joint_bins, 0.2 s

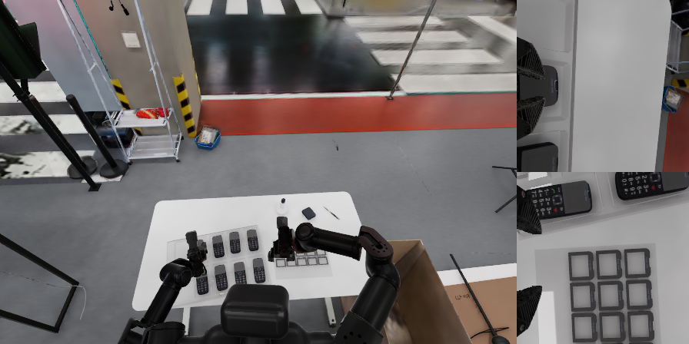R joints -87 -43 104 -105 -159 22 -70, 394 -125 108, 4 -1 -100, -3 -100 1, 60. L joints -8 35 -18 -104 66 39 49, 523 288 31, 69 15 -71, 23 -97 1, 21. Camera -55 1 1279, 65 -2 -76, -3 -100 1

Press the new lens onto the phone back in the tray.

128 128 128 128 128 128 128 165 136 130 132 113 136 132 138 118
